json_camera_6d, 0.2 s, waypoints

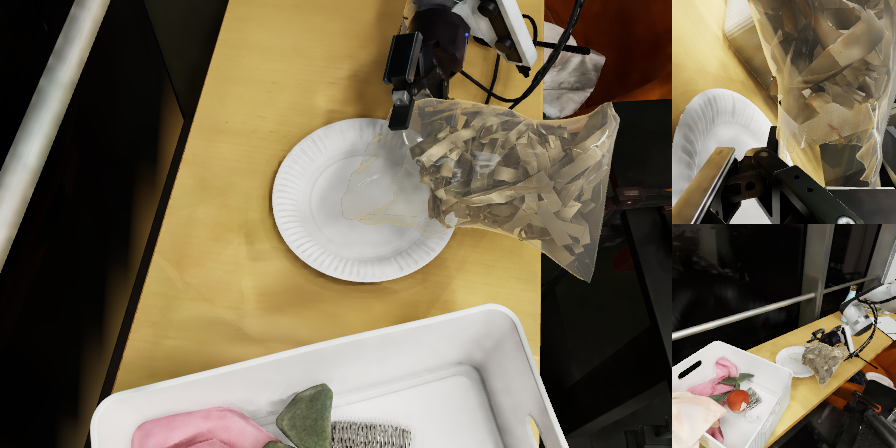R 86 -89 753, -24 90 -36, -47 -43 -77, 73. Camera 729, 0 -45 -89
{"arm": {"position": [0.086, -0.089, 0.753], "rotation": [0.848, 0.013, -0.530, -0.473, -0.433, -0.767], "gripper": 0.073}}

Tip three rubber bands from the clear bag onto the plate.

{"arm": {"position": [0.093, -0.086, 0.752], "rotation": [0.740, -0.064, -0.670, -0.626, -0.430, -0.650], "gripper": 0.033}}
